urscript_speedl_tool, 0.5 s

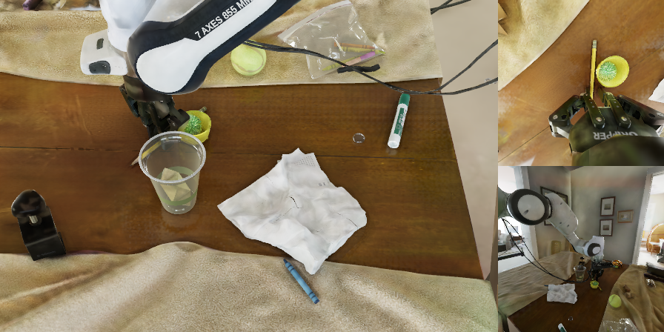R -146 766 682, 3 100 -1, 76 -3 -65, 27. Camera 785, 0 78 63, 100 0 0

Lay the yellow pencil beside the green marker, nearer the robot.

speedl(in_tool([0.001, 0.000, 0.020, 0.00, 0.00, 0.00]), a=5)
rq_move(175)
